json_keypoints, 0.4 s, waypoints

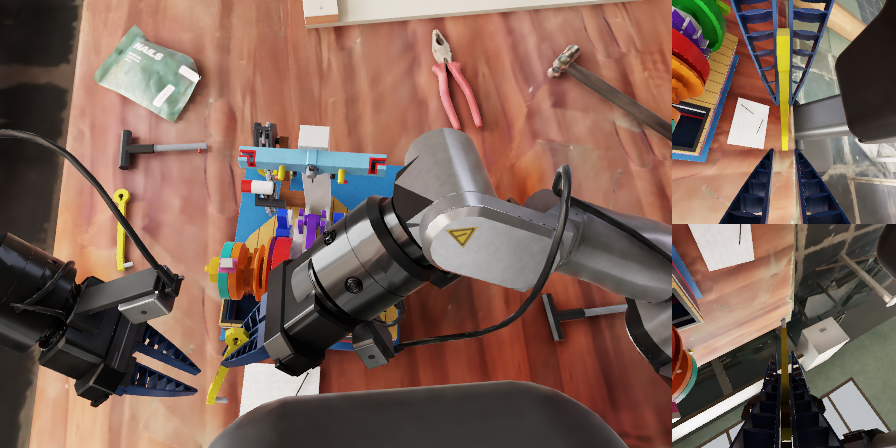R 221 94 212, -30 74 -61, -88 2 47, 7. L 205 148 177, -35 -68 -64, -89 2 46, 20. Camera 134 -7 775, 37 -3 -93, -7 -100 0
{"right": {"points": [257.7, 5.3, 285.0, 233.3, 93.3, 206.0, 209.5, 93.9, 218.6]}, "left": {"points": [247.2, 230.4, 253.9, 187.0, 148.8, 186.6, 222.7, 147.8, 168.0]}}

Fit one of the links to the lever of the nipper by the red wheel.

{"right": {"points": [257.7, 4.5, 285.3, 230.6, 92.6, 207.9, 212.9, 93.1, 217.2]}, "left": {"points": [236.8, 211.6, 237.0, 176.5, 130.1, 169.8, 212.3, 129.0, 151.0]}}
